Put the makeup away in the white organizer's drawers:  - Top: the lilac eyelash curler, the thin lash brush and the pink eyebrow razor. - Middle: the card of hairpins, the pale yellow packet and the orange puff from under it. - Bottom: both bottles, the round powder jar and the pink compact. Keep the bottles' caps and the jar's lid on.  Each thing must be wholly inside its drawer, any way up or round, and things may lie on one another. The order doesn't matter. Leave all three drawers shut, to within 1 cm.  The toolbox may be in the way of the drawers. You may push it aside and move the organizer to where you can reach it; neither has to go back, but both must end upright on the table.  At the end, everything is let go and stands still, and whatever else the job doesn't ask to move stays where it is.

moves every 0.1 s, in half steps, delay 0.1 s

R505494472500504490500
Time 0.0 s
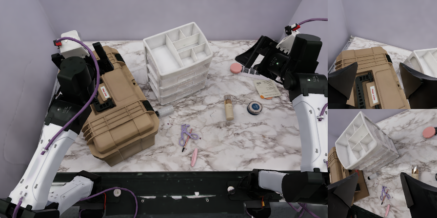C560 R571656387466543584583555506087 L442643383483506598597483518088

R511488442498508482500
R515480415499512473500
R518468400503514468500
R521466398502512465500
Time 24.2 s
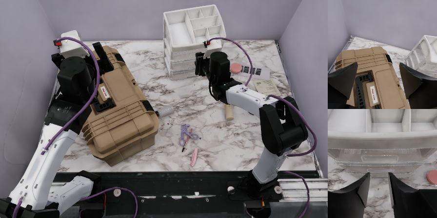C560 R539696422478526594597499523037 L442643383483506598597483518088

hold
R500496500
R497494501
R497494501
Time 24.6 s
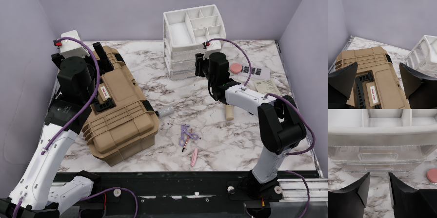C560 R539698422480527594598498522037 L442643383483506598597483518088

R497494501
R497496498
R497498498
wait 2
R492500509502502501500
R486500520502506501500
R485502529
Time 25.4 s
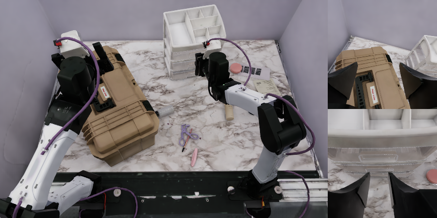C560 R538696423480526595598498521037 L442643383483506598597483518088

R490506532
R497512529
R499510526
R502512526
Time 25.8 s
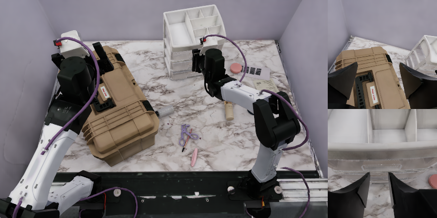C560 R536696428481524595598498520037 L442643383483506598597483518088

R503514524
R506518523493502500500
R506522523493502500500
R508522520493502500500
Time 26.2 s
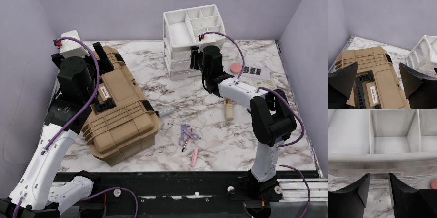C560 R534695431481523595598498520037 L442643383483506598597483518088

R509516516
R509510511
R510506510
R510506510497502501540
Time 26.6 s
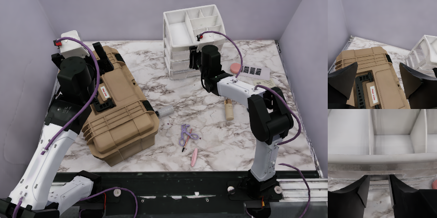C560 R534697432481525595598498520037 L442643383483506598597483518088

R510506510497502501540
R509506508497500501538
R505508503497500501520
R506506502497500501520
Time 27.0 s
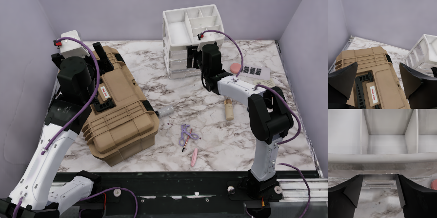C560 R535697433482525595598498519066 L442643383483506598597483518088

R502506501497498501520
R502508494497498501520
R502508489497498501520
R505508475497500501520
R509508462497500501520
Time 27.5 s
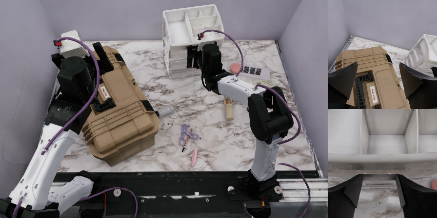C560 R535697433482525595598498519066 L442643383483506598597483518088

R512508443497500501520
R521508424497500501520
R523508417496502499520
R523508414497504498520
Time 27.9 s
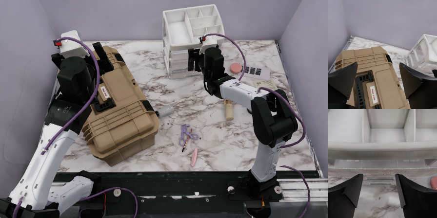C560 R536697428480525595598499521066 L442643383483506598597483518088

R522508415497504498520
R522508415498504499520
R522508415498504499520
R522508415498504499520
